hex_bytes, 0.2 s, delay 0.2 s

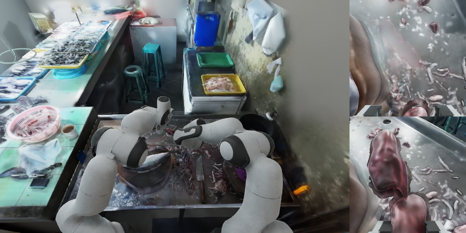R 59 960 696, -38 87 32, 66 1 75, 28. L -65 919 744, -1 100 2, 41 -2 91, 52. Camera 1129, 1 73 68, 100 -1 0

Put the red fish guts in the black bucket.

7878DF72F8187A57EAA838EF7327B27F880488452F
